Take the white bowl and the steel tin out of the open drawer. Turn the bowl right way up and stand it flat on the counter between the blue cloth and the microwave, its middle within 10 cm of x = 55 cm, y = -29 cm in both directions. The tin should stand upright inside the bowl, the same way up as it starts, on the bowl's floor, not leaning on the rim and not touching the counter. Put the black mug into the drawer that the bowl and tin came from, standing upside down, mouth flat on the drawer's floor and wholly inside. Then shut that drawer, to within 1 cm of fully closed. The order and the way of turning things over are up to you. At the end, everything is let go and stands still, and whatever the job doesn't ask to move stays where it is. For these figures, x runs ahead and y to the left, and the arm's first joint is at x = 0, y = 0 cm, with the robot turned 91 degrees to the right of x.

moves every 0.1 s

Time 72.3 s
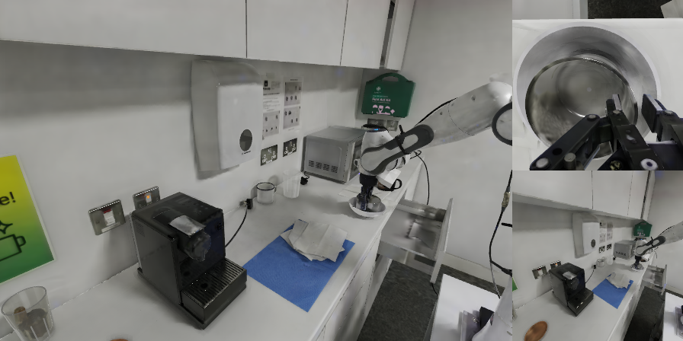C521 R621637492505600506436508424027e656522387

R500501504
R500499503
R500499502
hold
hold
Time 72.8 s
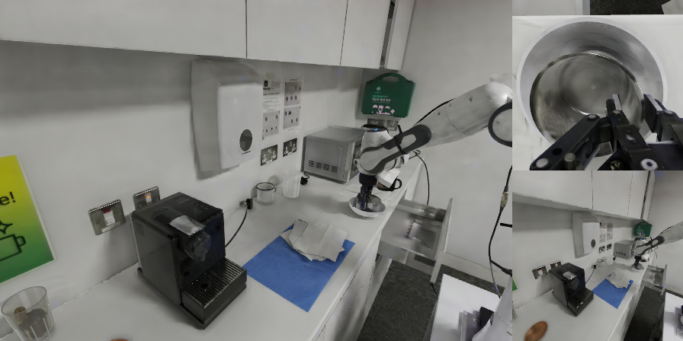C521 R621637494505600506436508424027e656523388

R499500498
R499500497
R500500498
R500500498
R501500498
R501499498
R501499498
R501499498
R501499498
R500499498
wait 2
